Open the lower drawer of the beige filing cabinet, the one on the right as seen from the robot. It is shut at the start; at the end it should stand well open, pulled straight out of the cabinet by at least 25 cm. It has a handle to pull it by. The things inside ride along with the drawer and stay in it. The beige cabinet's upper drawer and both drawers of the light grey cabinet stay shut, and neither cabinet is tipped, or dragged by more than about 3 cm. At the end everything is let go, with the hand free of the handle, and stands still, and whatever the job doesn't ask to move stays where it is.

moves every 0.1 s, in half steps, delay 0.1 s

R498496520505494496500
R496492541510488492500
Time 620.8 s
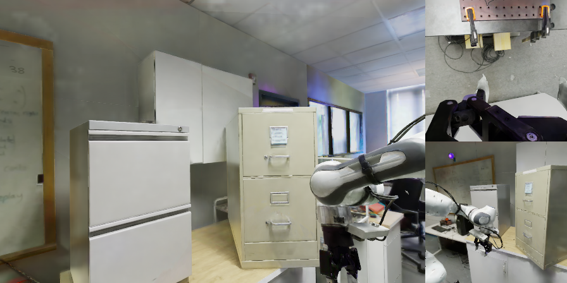C499 R587601389495596472415482451080e626502299

R491482582520476485491
R485474615527468478491
R480466647534460473484
R475464667537454469492
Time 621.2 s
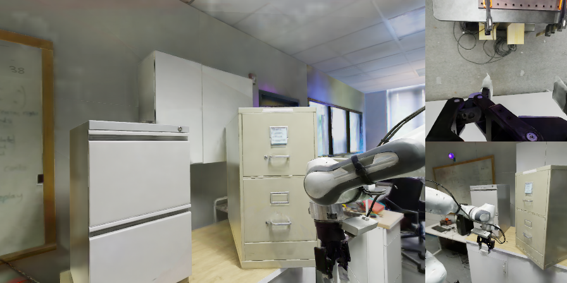C499 R587599399504598482419493441070e624501302

R473462678538452467485
R473462683539450464492
R474462685539450464485
R472462686540450466492
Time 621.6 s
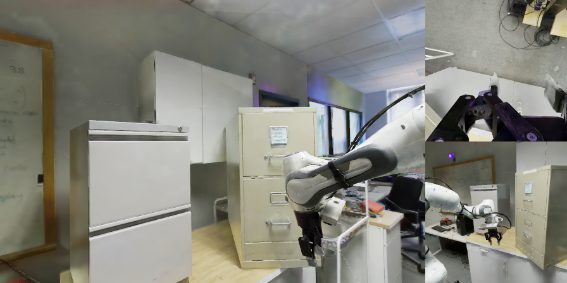C499 R583594423522597507437520425054e617499312

R472460686538450467485
R471458684538450467492
R471458684540450466488
R471458684540450466495
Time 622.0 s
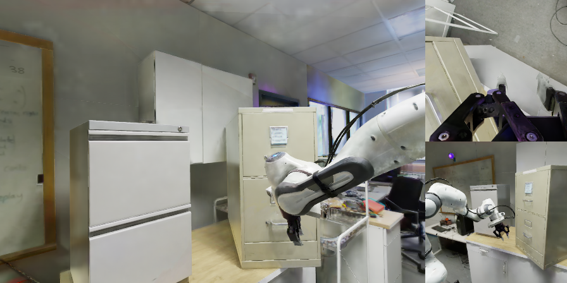C499 R580588448533588534462545419037e611499323

R476462669537456469500
R478464655531460472500
R484470626526470478500
R488474605521476483500
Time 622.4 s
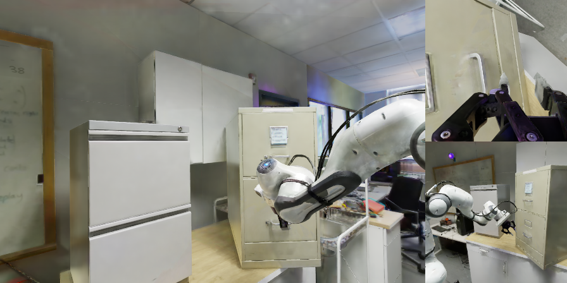C499 R576583471535574557489564424033e606501332

R491480576515484489500
R494484557512488493500
R495486539509494496500
R496488528506496498500
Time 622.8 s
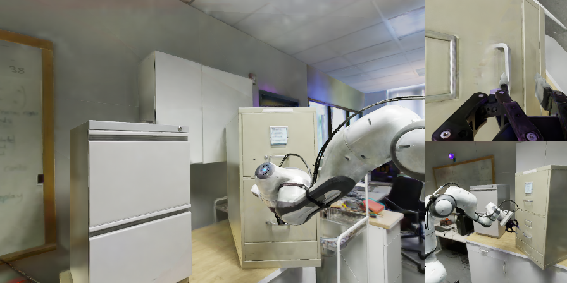C499 R575582480534568565500569428033e604503338

R498490520
R499490518
R498492516
R500492515
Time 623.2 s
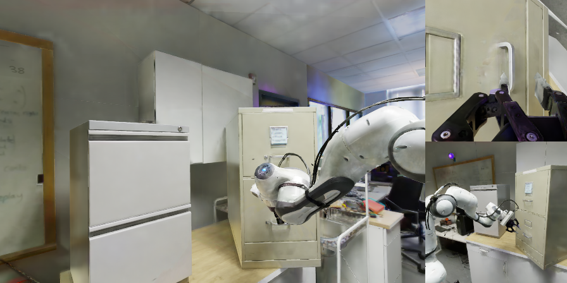C499 R574581481534567566501569428033e604503338

R499494513
R500496511
R500498506
hold
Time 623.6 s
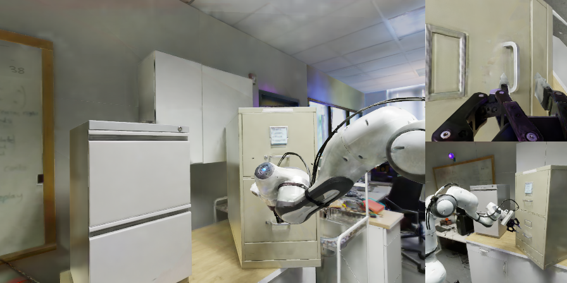C499 R574580483534567567501570429033e603503339

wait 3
R508516510
R515534520
R524554537
R530566550501498502500
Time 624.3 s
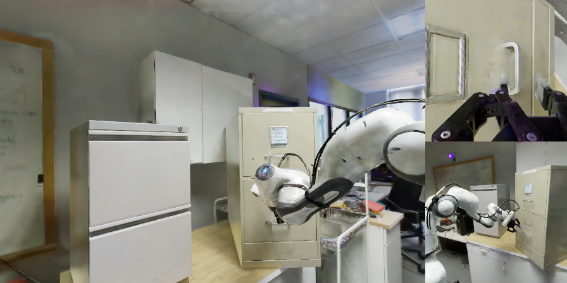C499 R576582485533566567502571429033e603504341

R527562554
R522554552
R513538542
R505524533
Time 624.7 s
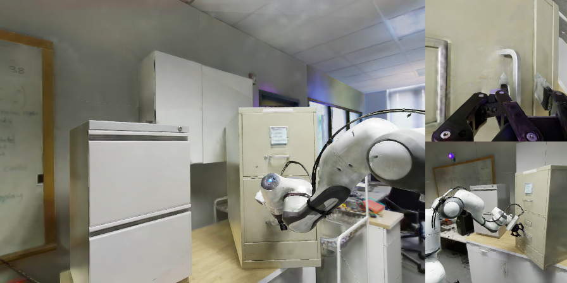C499 R580592491532567567502570429033e602507347

R501514523
R501506517
R500502511
R500500506
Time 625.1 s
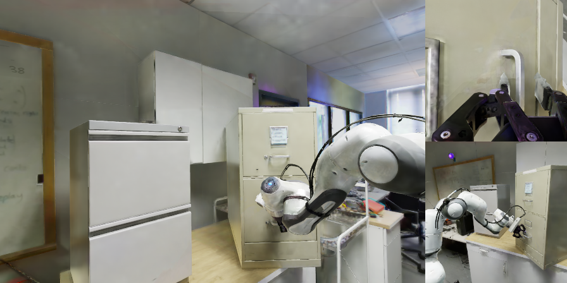C499 R581595495532567567502570429033e601508351

R500498504
hold
hold
hold
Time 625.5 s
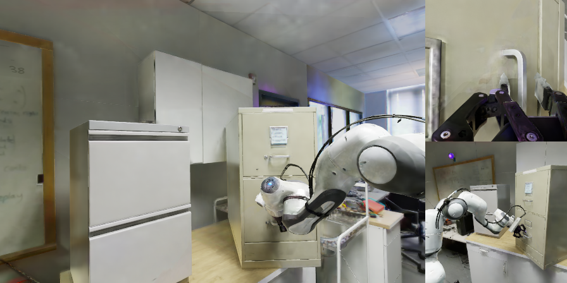C499 R581594495532566567502571429033e601509351

hold
R500502500500500500468
R500502500500500500468
R500502500500500500470
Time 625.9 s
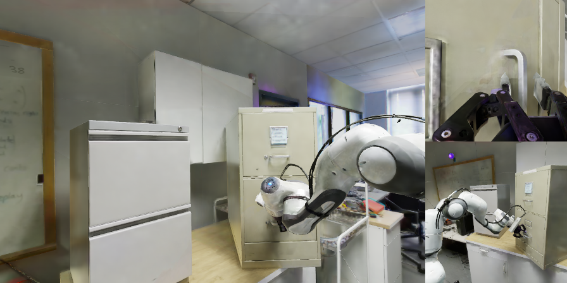C499 R581595495532566567502571429026e601509352

R500502500500500500479
R502500484500500500487
R501500467500500500488
R504500431500500500488
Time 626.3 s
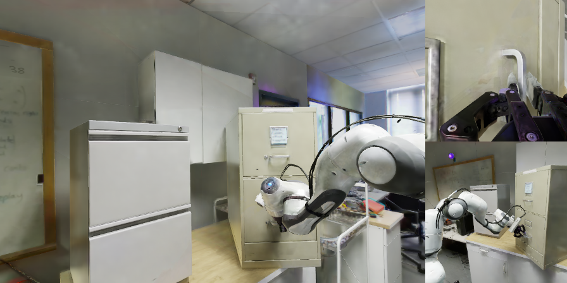C499 R581595495532566568502571430013e601509351

R503500394498500501488
R505500348
R506500304
R507500274494502500490
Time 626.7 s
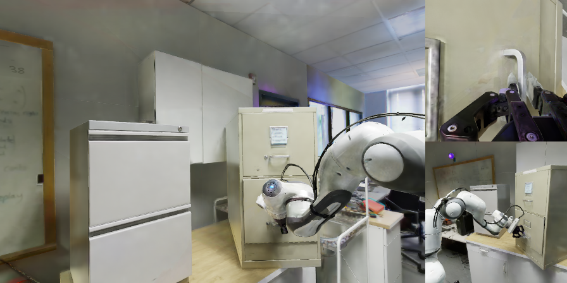C499 R581595490532565569502572431013e602507347

R508500256493502499490
R507500250495504498490
R507498250
R508498251
